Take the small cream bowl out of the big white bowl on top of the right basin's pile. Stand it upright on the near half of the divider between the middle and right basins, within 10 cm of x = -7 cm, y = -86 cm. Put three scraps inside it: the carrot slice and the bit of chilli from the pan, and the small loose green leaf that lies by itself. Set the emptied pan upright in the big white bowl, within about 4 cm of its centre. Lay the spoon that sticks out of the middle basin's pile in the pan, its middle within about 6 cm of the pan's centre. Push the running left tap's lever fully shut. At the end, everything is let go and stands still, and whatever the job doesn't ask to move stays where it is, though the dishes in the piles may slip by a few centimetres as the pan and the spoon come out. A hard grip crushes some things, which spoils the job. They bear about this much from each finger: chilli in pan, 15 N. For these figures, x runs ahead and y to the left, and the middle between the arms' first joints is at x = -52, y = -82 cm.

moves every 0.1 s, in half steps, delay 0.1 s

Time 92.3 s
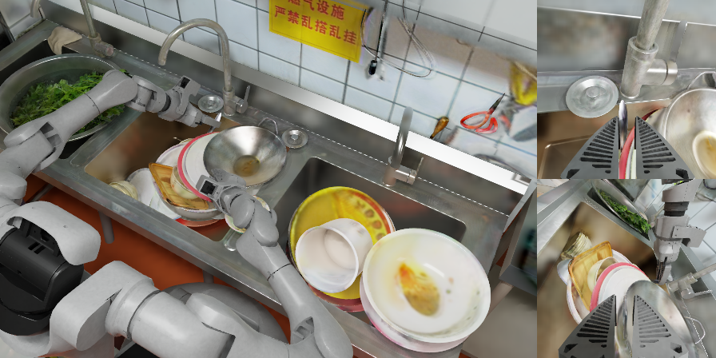C552 R465785476463554576545439565030e522748330 L464800544551575541574486434026e364712452

R496504507 L504506505
R496504507 L504508505
R494504508 L506510505
R495504510 L506510506
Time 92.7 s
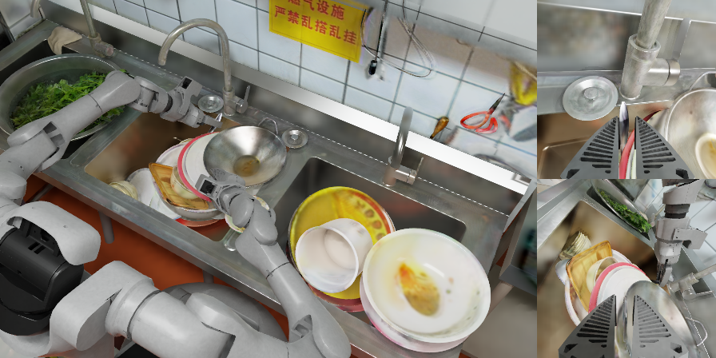C552 R464786477463554576545439565030e521748332 L465801545551575541574486434026e365713452

R496502507 L504506505
R497500503502500501470 L501502502500500500473
R498500501502500501470 L498502501500500500473
R499502498500500500490 L499502498500500500485
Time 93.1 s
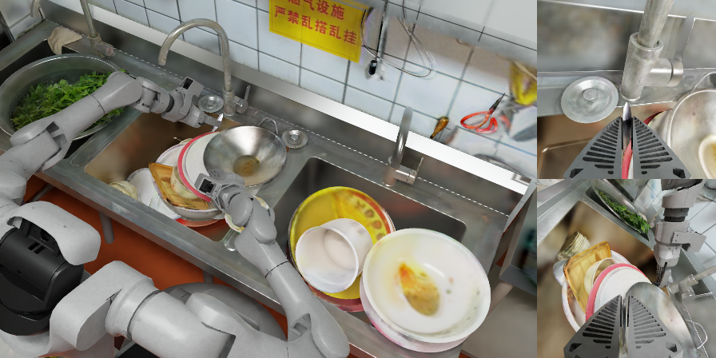C552 R464786478463553576545439565008e521748332 L465802546551575541574486434015e367713453

L501502498500500500486
L501502498500500500486
hold
hold
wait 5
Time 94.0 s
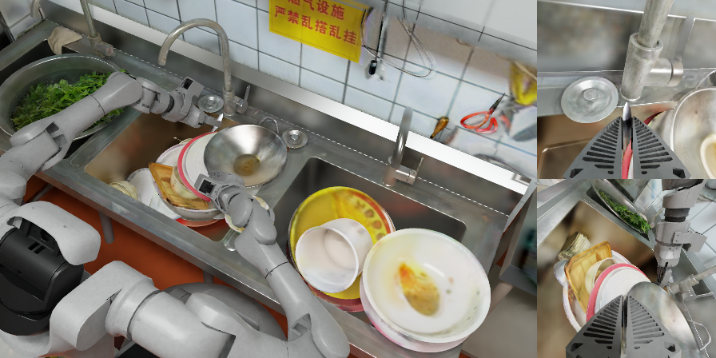C552 R464787478463553576545439565005e521748332 L465802546551575541574486434015e367713452

R500482500
R499464498
R498444499
R498432501
R496432501
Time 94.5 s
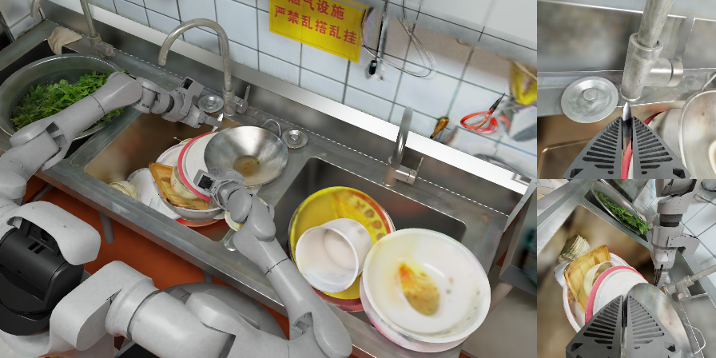C552 R464782478464554576546440565005e522747333 L465802546551575541574486434015e367713452

R496440501
R496462501
R497480503
R496490501
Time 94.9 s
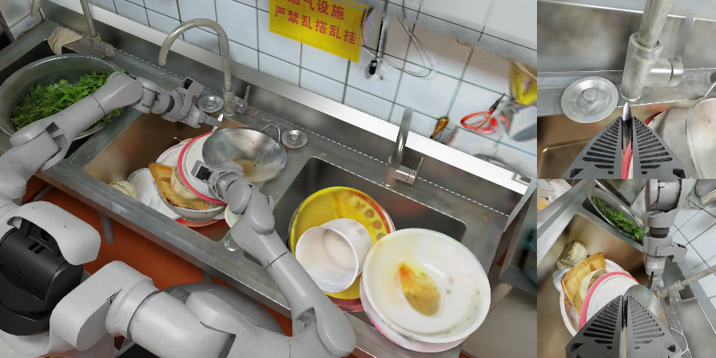C552 R464773477464554576546439565006e524745336 L465802546551575541574486434015e367713452

R496490501
R496490501
R496490501
R497492503
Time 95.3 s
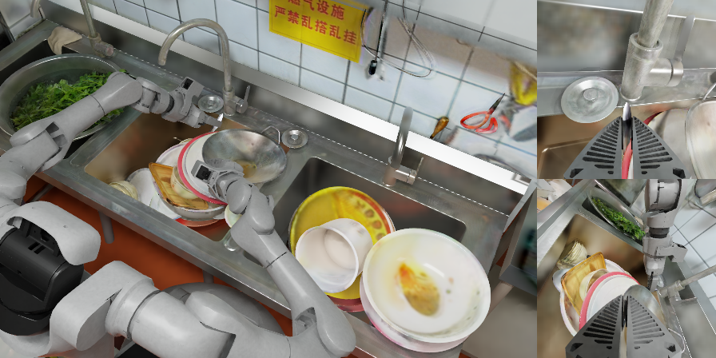C552 R464772477464554576546439565006e524745336 L465802546551575541574486434015e367713452

R496494501
R498496501
hold
hold
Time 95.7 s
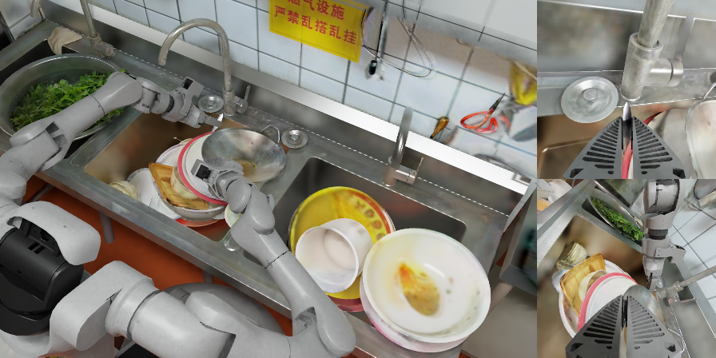C552 R463771478463554576546439565006e524745336 L465802546551575541574486434015e367713452

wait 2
R500512500
R501524502
R502538501
R502546501
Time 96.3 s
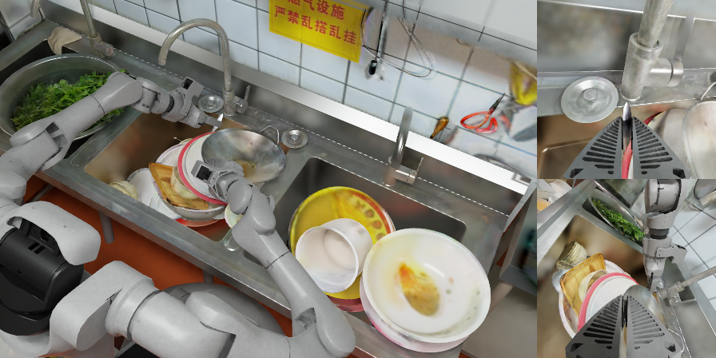C552 R463773478463553576545439565006e523746335 L465802546551575541574486434015e367713452

R504552501
R504556499
R506548500
R507542502
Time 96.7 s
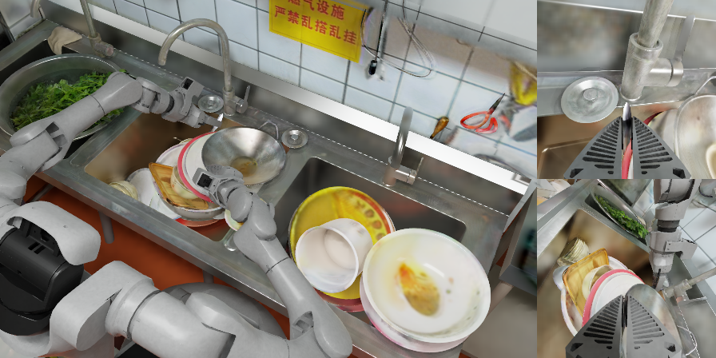C552 R463780478462553576545439565006e522747333 L465802546551575541574486434015e367713452

R509534502
R506530498
R503522497498502499520
R503516497498502499520
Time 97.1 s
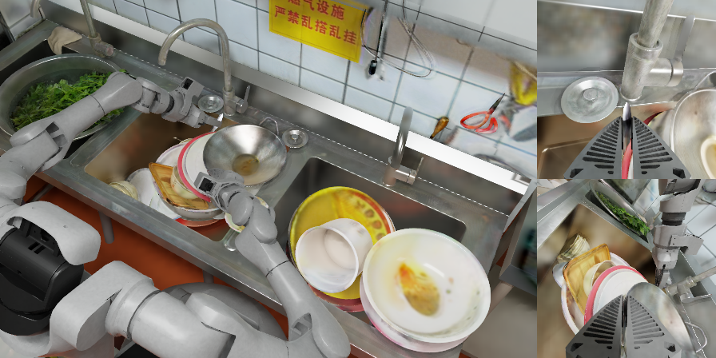C552 R463785479462553576545439565007e521748332 L465802546551575541574486434015e367713452

R503514497498502501516
R503512497
R501512498
R501508498
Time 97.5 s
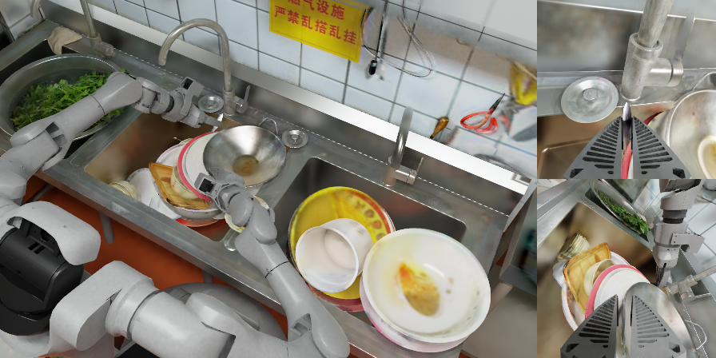C552 R464786479463553576546439565023e521748332 L465802546551575541574486434015e367713452

R501508498
R499506498
R499506498
R499504498
hold
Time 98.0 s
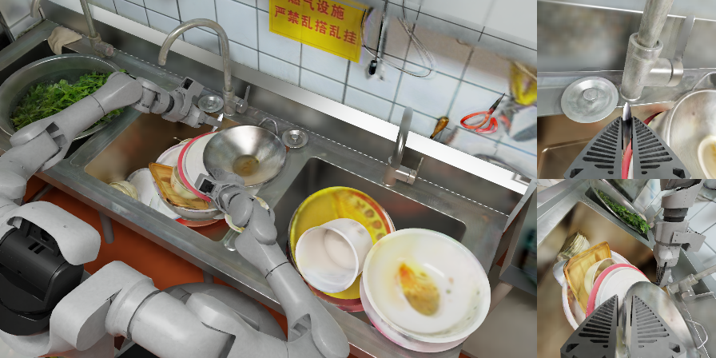C552 R464786479463553576546439565023e520748332 L465802546551575541574486434015e367713452

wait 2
R497504505497500497500
R497508509494500495500
R496502516494500495500
R498502515494500495500
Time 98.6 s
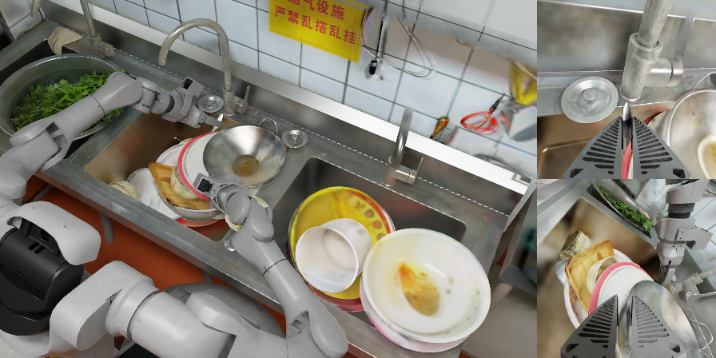C552 R463788479464556575545441567023e520748334 L465802546551575541574486434015e367713452

R498500513495500497500
R499498511
R498500509497500497500
R496504507494500495500
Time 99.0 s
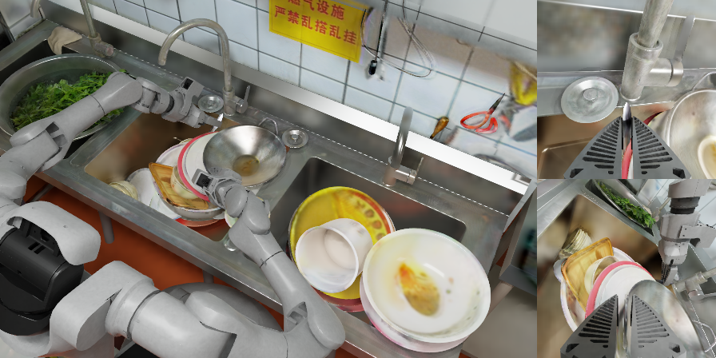C552 R462790481465559573545442568023e519748339 L465802546551575541574486434015e367713452

R497500511
R501496510499500498477
R502496506499500498477
R501496502499500498494
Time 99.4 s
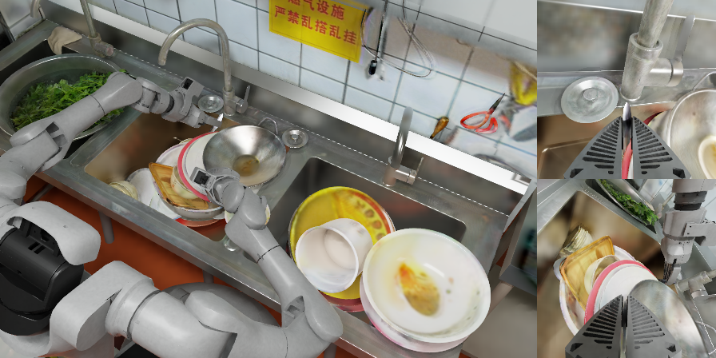C552 R462790482466561571544443570006e518748342 L465802546551575541574486434015e367713452

R501496502500500500495
R501496502500500500495
R501496502500500500495
hold
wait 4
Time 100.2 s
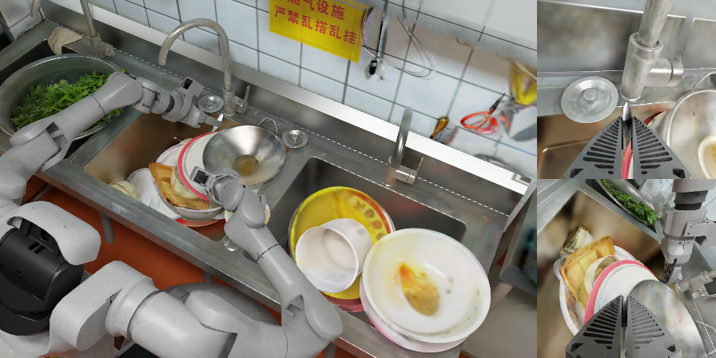C552 R462790482466562571544444570006e518748342 L465802546551575541574486434015e367713452

hold
R502484499
R502468499
R500452500
R499446498
R499442498
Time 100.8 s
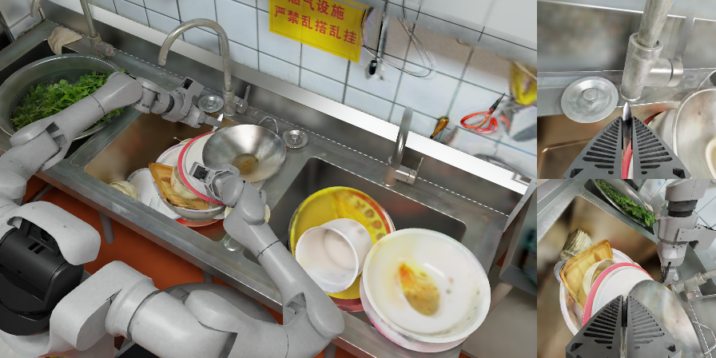C552 R462784481466562571544444570006e519746344 L465802546551575541574486434015e367713452

R499442498
R498448501
R498454501
R498472501
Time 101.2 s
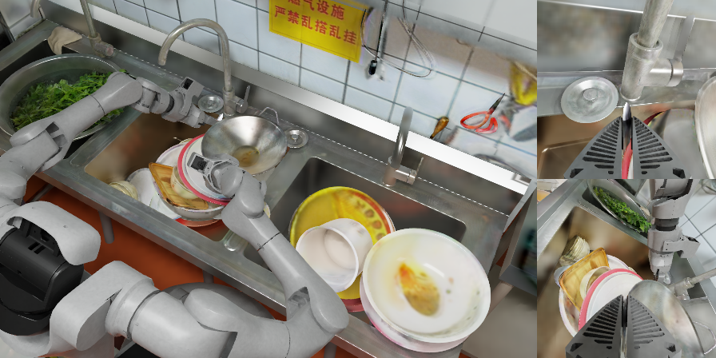C552 R462775481467562571544444570006e521744346 L465802546551575541574486434015e367713452

R498486501
R498496501
R498496501
R498496501
R498496501
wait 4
R522478489502504499495
R542460479504508501495
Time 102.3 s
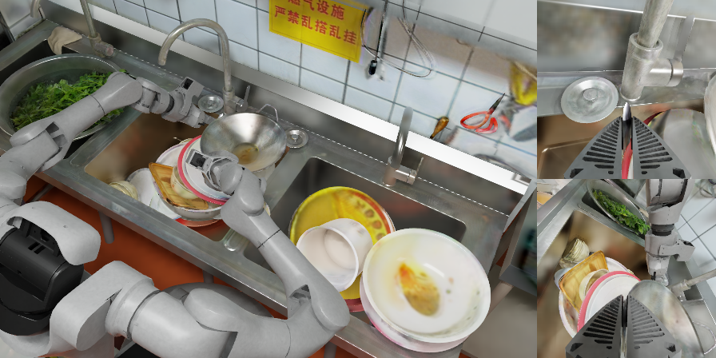C552 R462771481466561571544443569006e522743346 L465802546551575541574486434015e366713452

R565446466504514501495 L489496499503498495490
R572444455502516501495 L479490498505494488490
R584434452504518501495 L468482497507490483490
R586436447505518503495 L463480495509488483490
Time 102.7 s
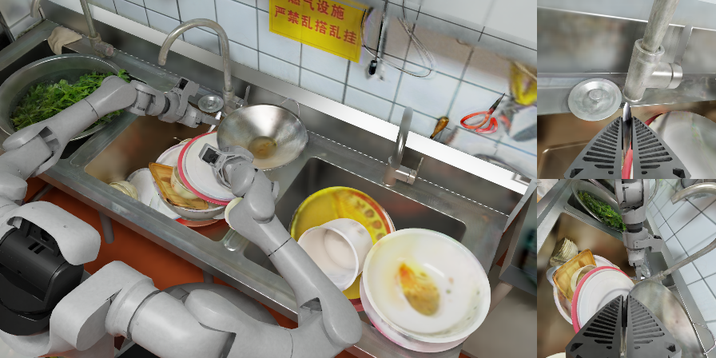C552 R476757475473557577552441562006e527740340 L463799546554571545575484436015e361715450

R591448443503518503495 L462478491511488480490
R592462439501518502495 L460478487513488479490
R597482435498520501495 L459478489512492484490
R601496434498522501495 L456478492509494489490
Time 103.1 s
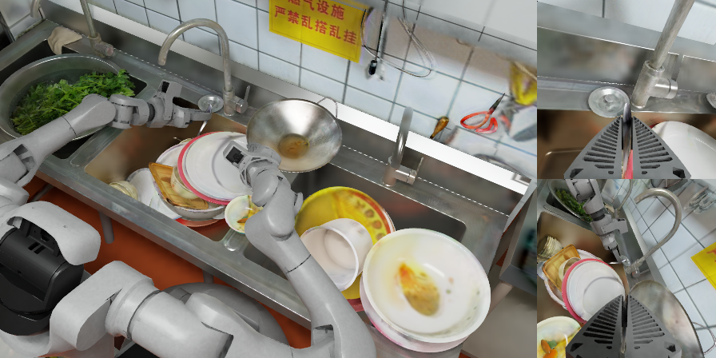C552 R495742465483553583560439551006e532738328 L457792546560558555577478440015e347720441

R604512431496522501495 L458466498506496492490
R606520428494522502495 L458460500505496494490
R603524427494520502495 L462450499
R599524428494520502495 L463446495
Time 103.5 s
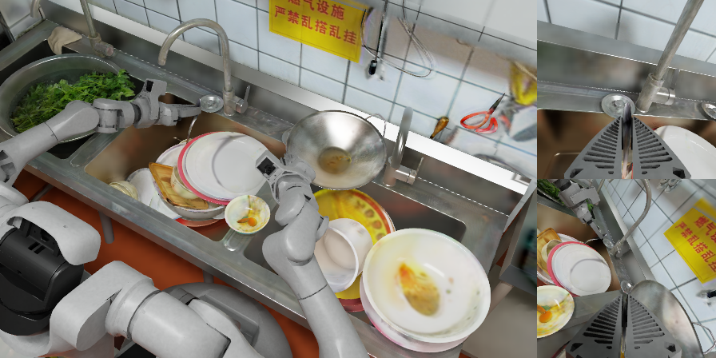C552 R519738453498552585568438539006e532737313 L450784546561552560577476441015e338718436

R597528427493520504495 L461444481501504504490
R598524424493520504495 L459448467502506506490e456464472
R590518416491518505495 L457452446503506510490e450462465
R576518408490514507495 L458466425500508513490
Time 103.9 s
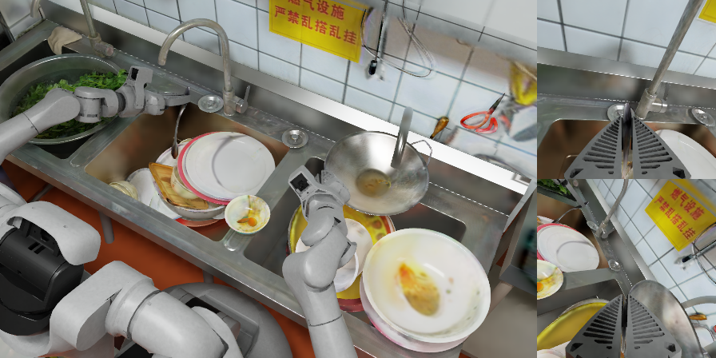C552 R540738438510554584574439530006e527736299 L442769542562551560577478439015e330710432

R562516395486510508495 L461474414498512520490
R552518384483508512495 L464476410495514525490e467464468
R546516377483508513495 L474478408492514528490e482484481
R546514375483508513495 L484480407489514526490
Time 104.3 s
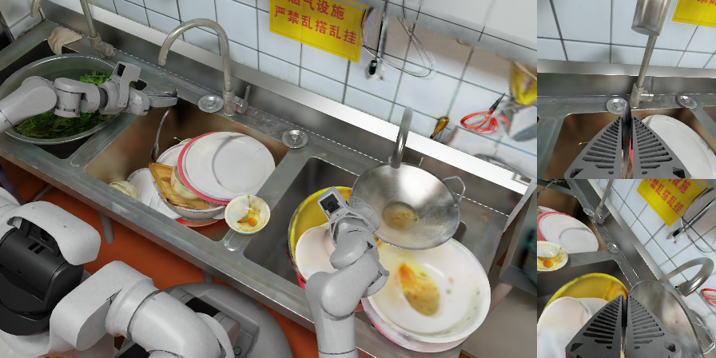C552 R552738420513560579578445529006e524735290 L436760530560556557574486435015e322701426

R541516381483508513495e480464435 L490472426492514521490
R541516387483506512495e482456432 L490468447497512518490e502480508
R528538406485504511495 L492480473499506511490e504508507
R519548425488502510495 L502486491
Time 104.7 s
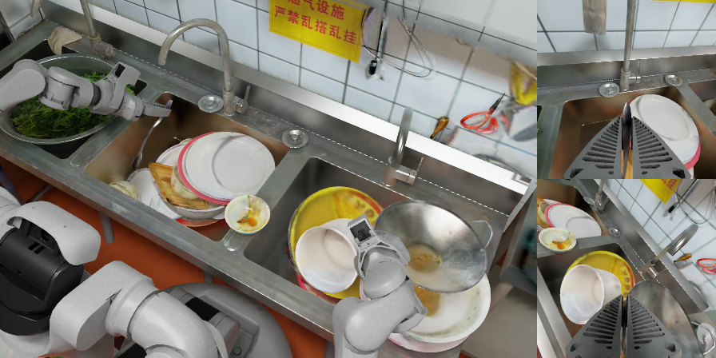C552 R562737397513568572584454529006e520729278 L433756514555569548570493429014e321697425

R513558454492502507495e468488455 L502494499
R511566474495502504495e465484454
R498576486
R495576491 Le503512503
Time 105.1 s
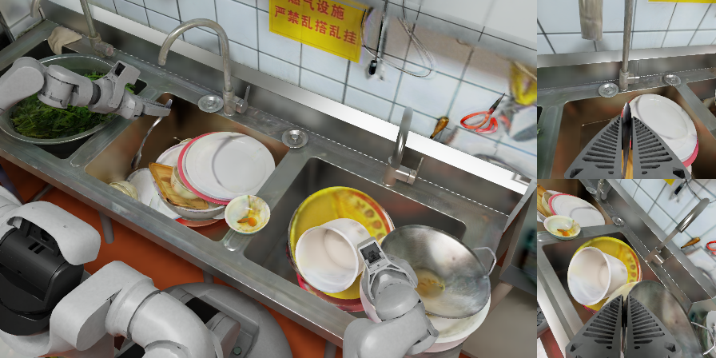C552 R566748387511572569586459530006e514727270 L433755513555569547570494428014e321698426

R496564495e472494471 Le503514503
R501552496e479484471
R496534493
R494518495
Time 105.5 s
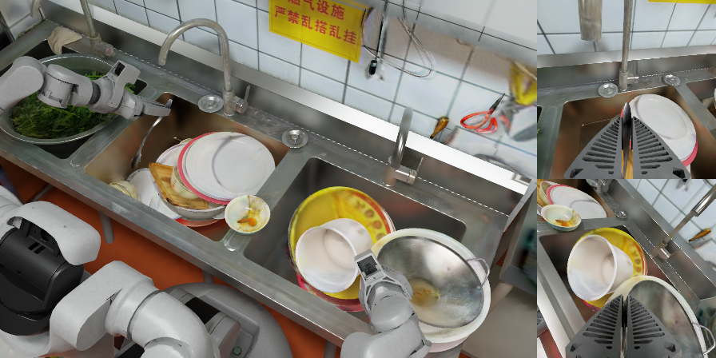C552 R566758386511572568586459530006e509727266 L434755513555569547569493428014e321700426

R496508499
R496508499
R496508499
R496508499
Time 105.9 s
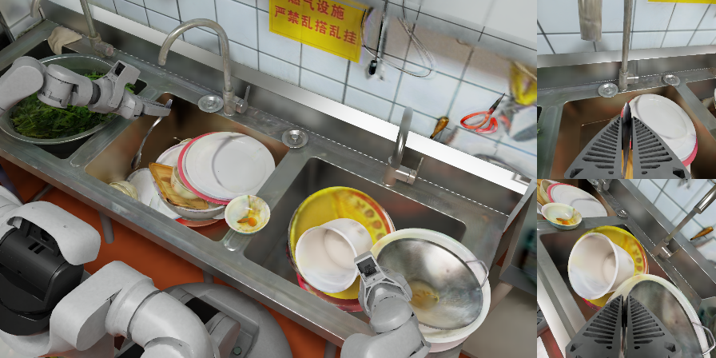C552 R566758386511572568586459530006e509727265 L434755513555569547569493428014e321700426

R498504499
hold
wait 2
R498506499
R498510499499500498495
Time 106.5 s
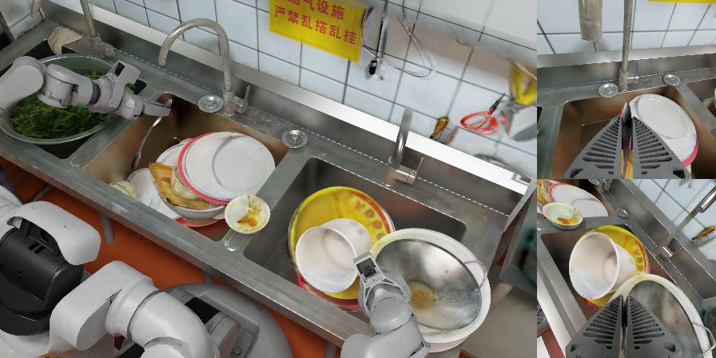C552 R565759386510573568586460530006e509727265 L434755513555569547569494428014e321700426

R499510496
R501506498
R501506498e496486487
R501508498499500496495e493486485
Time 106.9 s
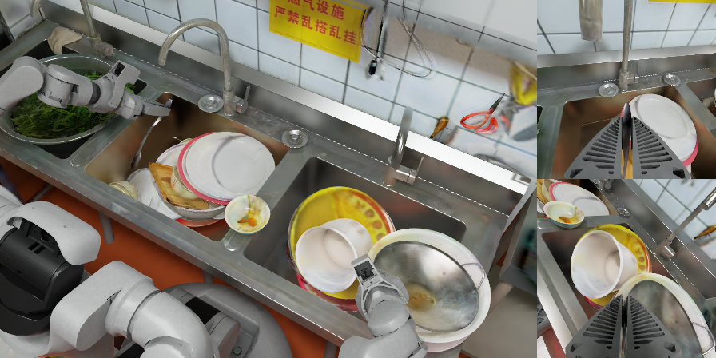C552 R564761386510573568586460530006e507727264 L434755513555569547569494428014e321700426

R498510494
R499506498
R501506498
R501508498499500496495
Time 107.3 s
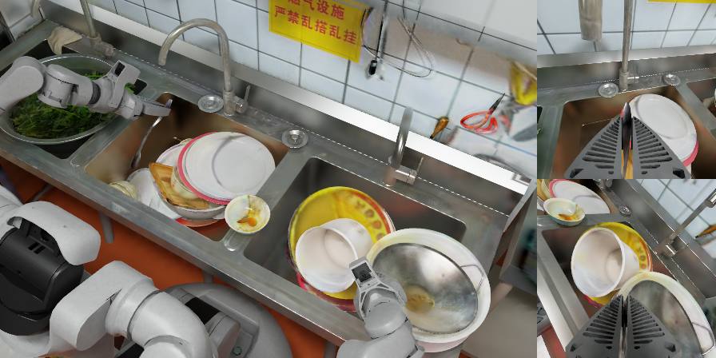C552 R564763385511573568586459530006e506725262 L434755513555569547569494428014e321700426

R501510496
R499506496
R499506498501500496495
R501508498
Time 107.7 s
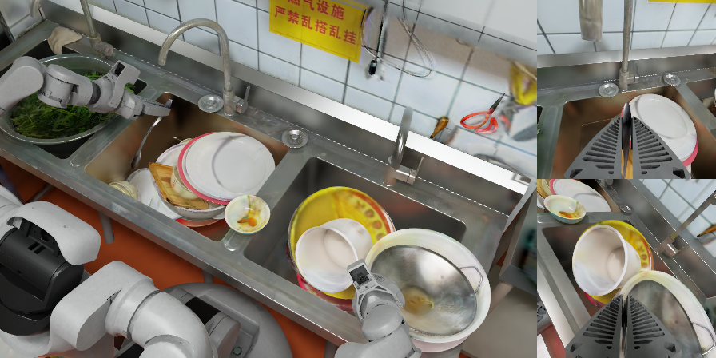C552 R563765385512573568585458531006e505726262 L434755513555569547569494428014e321700426

R499510496
R501506498
R501508498499498496495
R501508498
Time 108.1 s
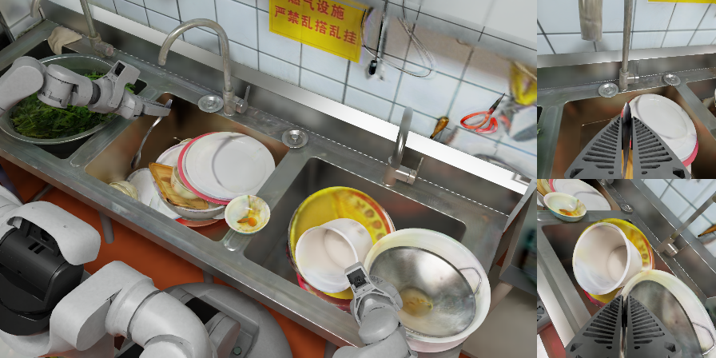C552 R563766384512572568585457531006e503726261 L434755513555569547569494428014e321700426

R499510498
R501508498
R501508498
R502508499
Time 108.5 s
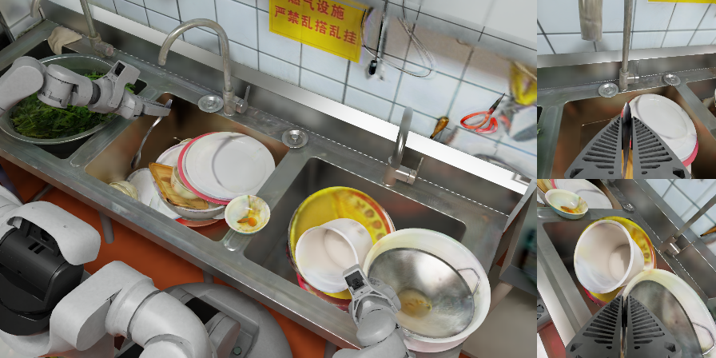C552 R562768384512573568584457531006e502726260 L433755513555569547569494428014e321700426

R502508499
R502510499
R501512498
R500500500
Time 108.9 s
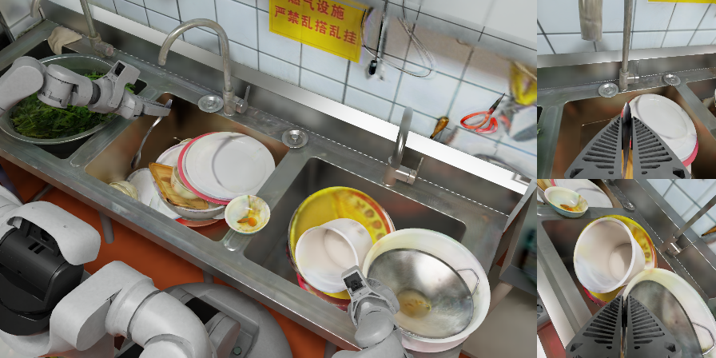C552 R562770384513572568584456531006e501726260 L433755513555569547569494428014e321700426

R500500500
hold
hold
R500500500500500500516
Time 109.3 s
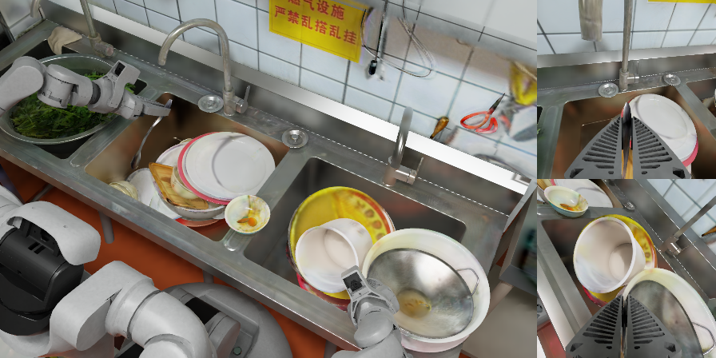C552 R562770384513572568584456531006e501726260 L433755513555569547569494428014e321700426

R500500500500500500516
R500500500500500500514
hold
hold
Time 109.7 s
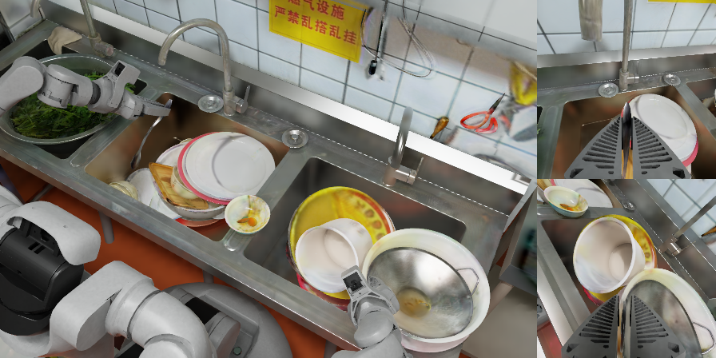C552 R562770384513572568584456531020e501726260 L433755513555569547569494428014e321700426

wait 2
R497488489
R494472479
R496464472
R492468473
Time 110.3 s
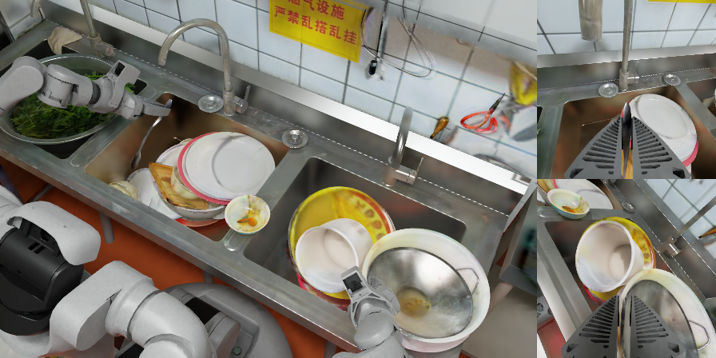C552 R562766382513572568584455532020e500726259 L433755513555569547569494428014e321700426

R490468474
R490466474
R493480483
R498494492e497486490
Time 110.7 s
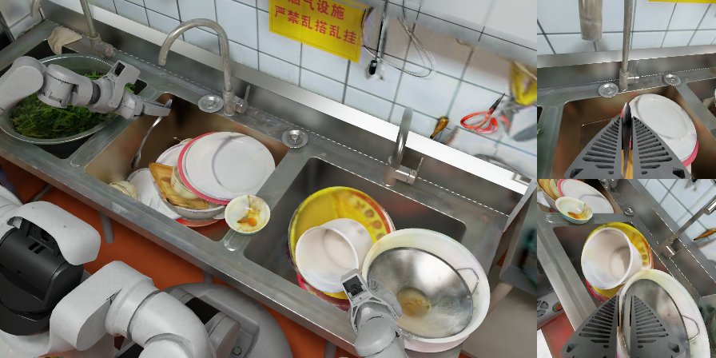C552 R560760377513572568584455532020e498725257 L433755513555569547569494428014e321700426

Re500486492
hold
hold
R501496502
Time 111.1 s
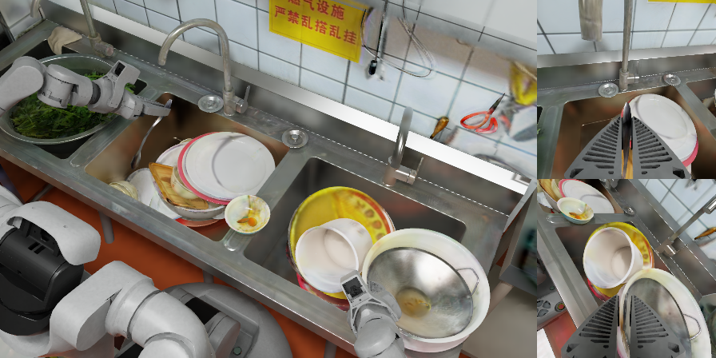C552 R560760376512573568584456532020e498724256 L433755513555569547569494428014e321700426

R501496502
hold
hold
hold
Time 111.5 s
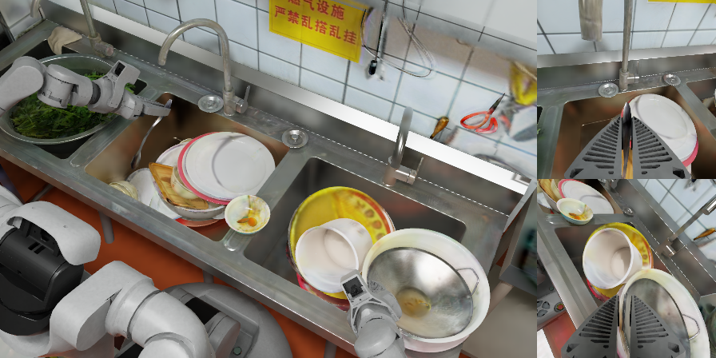C552 R560759377513572568584456531020e498724256 L433755513555569547569494428014e321700426

hold
R500500500500500500480
R500500500500500500480
hold
hold
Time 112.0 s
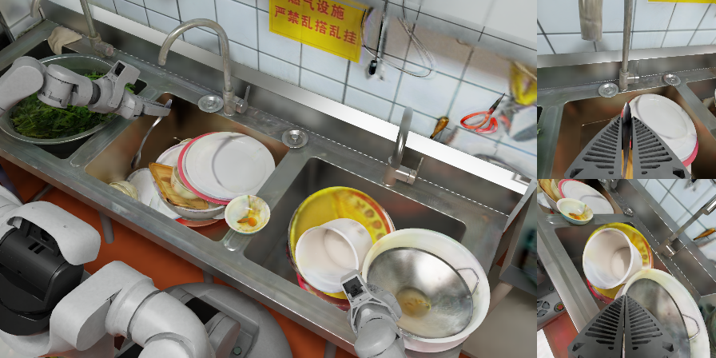C552 R560759377513572568584456531000e498724256 L433755513555569547569494428014e321700426

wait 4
R503506503
R506512505
R506520505 L524490482497500497490
R507524504 L546478467496502493490
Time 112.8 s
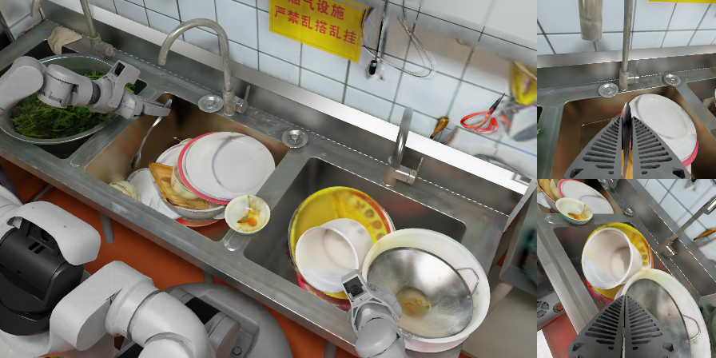C552 R560760377512572568584456531000e498724256 L434755512555569547570493428014e322700426

R509526503 L573458453496504487490
R511526503 L583452443493504485490e517512520
R513526502e502496499 L593448436493504483490e522520525
R513526502e502496499 L603438433494504479490
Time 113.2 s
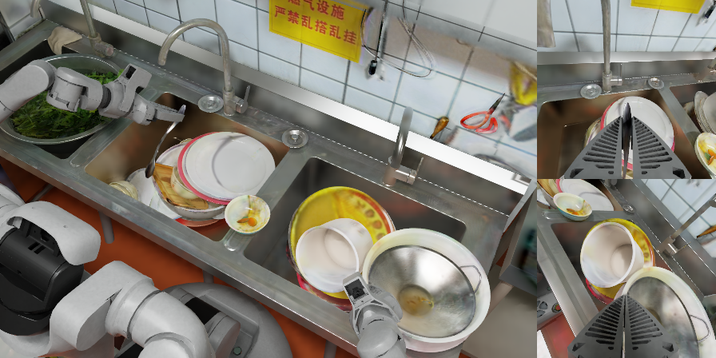C552 R561764378512572568584456531000e498724257 L445751503559568543568486428014e324700429

R508526500 L605436433494504479490
R506524498 L602440431492504480490
R501508496498500501514 L604438435492504480490
R496494495498500501509 L604442435492504480490
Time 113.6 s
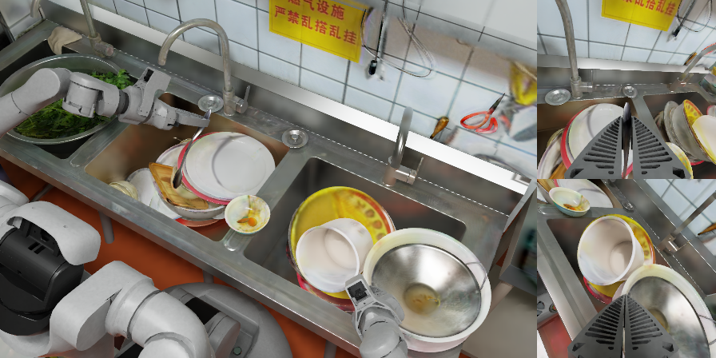C552 R563768379513572568584456531001e498724257 L467742488569563536563472427014e330703435

R489476493500500500519 L603446441494504479490e543502539
R483462493501502502511 L602454444492504480490e547500538
R483454491502506506516 L596460458494502481490
R486450490505510509510 L598468464495502483490
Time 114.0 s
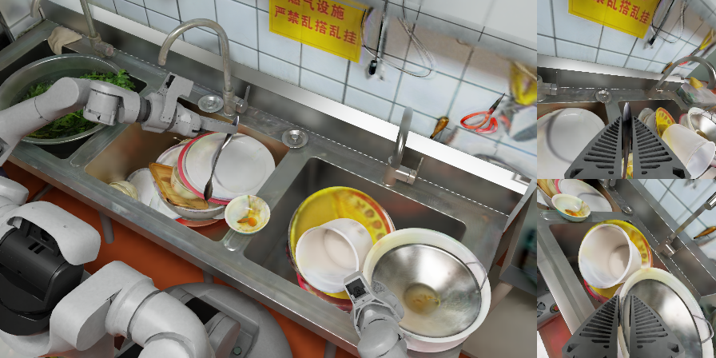C552 R562761378513571569584456530021e498723256 L486735476577556530557461428014e340705442

R497450489511516515509 L599476460492504481490e564524531
R505454488515520521505 L599476462490504482490e563518527
R517458488520526523505 L595474469492502481490
R522460489522530525500e485524507 L596474467492502481490
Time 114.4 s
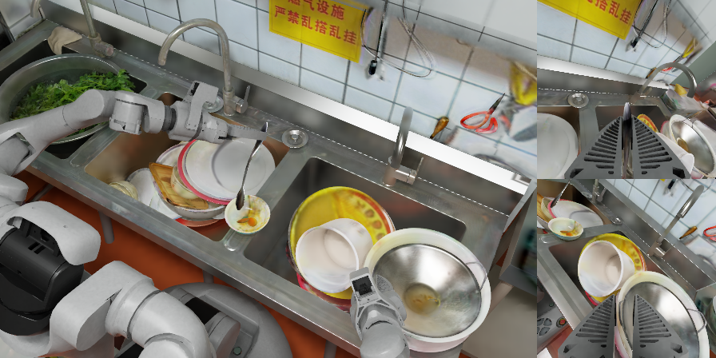C552 R561752376513567573592464517032e497726257 L505733468583549526551451429014e352711448

R530462489523534527500e487526512 L593480461491502484490
R531466486523532528500 L589482463491502484490e566520511
R525466492523530527500 L575484471492502486490e553510509
R520466496525530526500 L561480481494502487490
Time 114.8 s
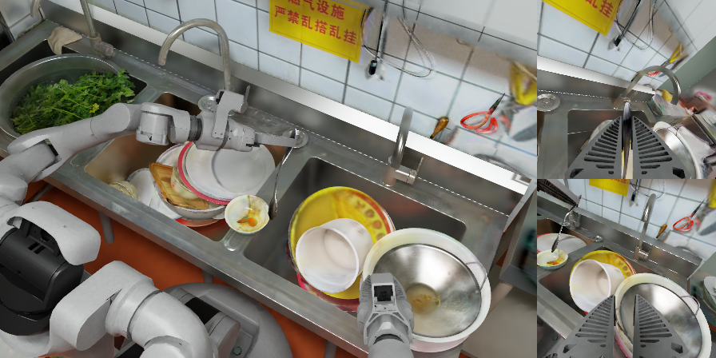C552 R565744374517558580598481493034e494732260 L523731460588542521544443431014e365718450

R500472513525526520505 L535486491498500492490
R485476527524520516505 L514494498
R455484551524512509500 L503496503
R437492567524508503500 L501498504e496482507
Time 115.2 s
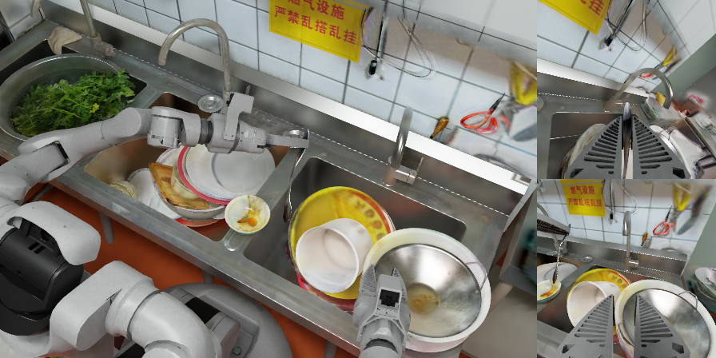C552 R564739378524547585597496475038e489742267 L529729458590539520541440431014e370719451

R418496581525504499500e404548533 L499498504e494478508
R410496588524502497500e386530522 L499490504
R407500585522500497500
R414500581522500496500 L501502496
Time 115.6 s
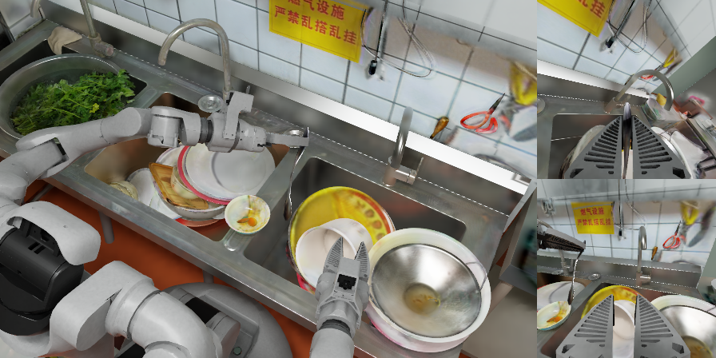C552 R548738395526532591596499473038e471750273 L529729459590538521542440431014e369717451

R419500577521502494500
R420502574519502494500 Le494478508
R425504575517502495500e442468480 Le495476510
R426504581515500495500e474478485 L498492507
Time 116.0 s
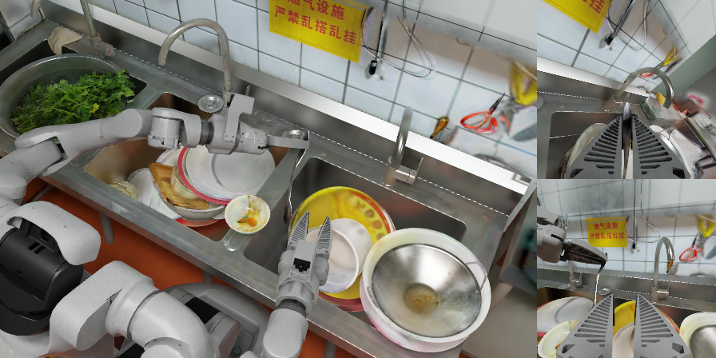C552 R531738412528517595596500472038e451748275 L529730458590539520541440432014e369715452

R439510581511498497500
R454510581510498497500
R475506570505500496500 L499504498
R487502560
